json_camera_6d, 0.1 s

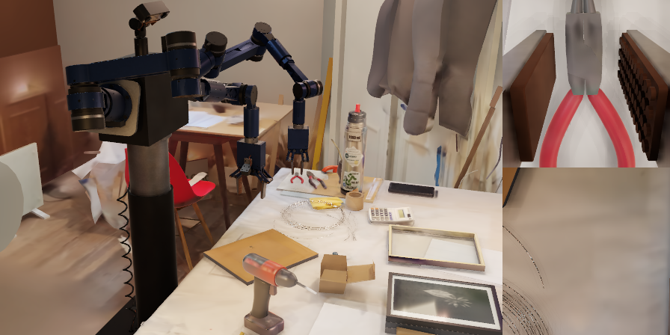R 0 89 1882, 0 94 34, -91 -15 40, 74. L 184 13 2359, 0 94 35, 100 3 -8, 27. Camera 852, 0 -94 -34
{"right": {"position": [0.000, 0.089, 1.882], "rotation": [-0.425, 0.310, -0.850, -0.905, -0.147, 0.399], "gripper": 0.074}, "left": {"position": [0.184, 0.013, 2.359], "rotation": [0.083, -0.348, 0.934, 0.997, 0.029, -0.078], "gripper": 0.027}}

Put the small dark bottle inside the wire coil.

{"right": {"position": [0.000, 0.089, 1.882], "rotation": [-0.426, 0.310, -0.850, -0.905, -0.147, 0.400], "gripper": 0.075}, "left": {"position": [0.184, 0.007, 2.356], "rotation": [0.087, -0.346, 0.934, 0.996, 0.031, -0.082], "gripper": 0.032}}
